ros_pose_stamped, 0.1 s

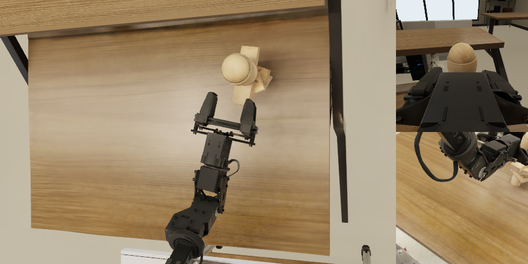R 373 -85 142, 97 -22 -12, -23 -97 0, 48. Camera 343 -265 807, -2 33 -94, -3 -94 -33
pose: {position: {x: 0.3732, y: -0.0848, z: 0.1417}, orientation: {x: 0.742, y: -0.085, z: 0.660, w: 0.076}}
gripper: {position: 0.0479}

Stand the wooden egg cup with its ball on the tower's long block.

pose: {position: {x: 0.3718, y: -0.0845, z: 0.1400}, orientation: {x: 0.748, y: -0.087, z: 0.654, w: 0.074}}
gripper: {position: 0.0486}
